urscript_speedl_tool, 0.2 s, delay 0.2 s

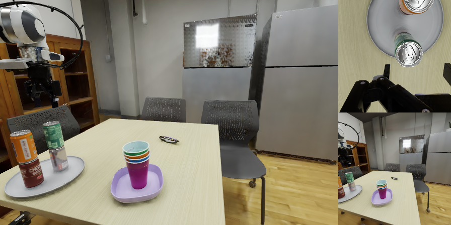R -483 137 630, 0 100 0, -97 0 23, 77. Camera 420, -1 26 96, 100 3 0

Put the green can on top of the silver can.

halt
